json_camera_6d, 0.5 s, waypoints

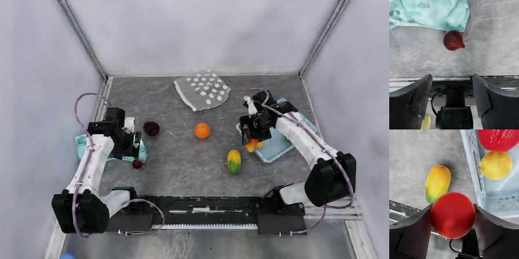R 232 44 890, -21 28 94, 96 -13 25, 58. L -270 110 875, 3 30 95, 100 2 -4, 66. Camera 950, -3 -50 -87
{"right": {"position": [0.232, 0.044, 0.890], "rotation": [-0.188, -0.953, 0.239, 0.960, -0.128, 0.248], "gripper": 0.058}, "left": {"position": [-0.270, 0.110, 0.875], "rotation": [0.029, -0.955, 0.294, 0.999, 0.018, -0.039], "gripper": 0.066}}

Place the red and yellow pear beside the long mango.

{"right": {"position": [0.076, 0.076, 0.895], "rotation": [-0.156, -0.987, -0.047, 0.971, -0.162, 0.177], "gripper": 0.051}, "left": {"position": [-0.270, 0.109, 0.875], "rotation": [0.029, -0.956, 0.293, 0.999, 0.018, -0.039], "gripper": 0.067}}
